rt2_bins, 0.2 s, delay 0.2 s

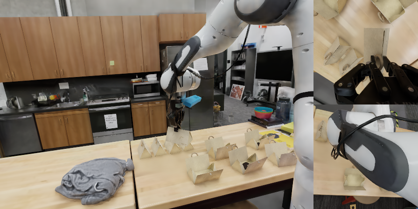R 544 143 193, 1 2 -100, -65 76 0, 26. Camera -216 438 539, 94 -24 -25, -26 -96 -7

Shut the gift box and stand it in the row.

0 153 91 128 128 129 91 254
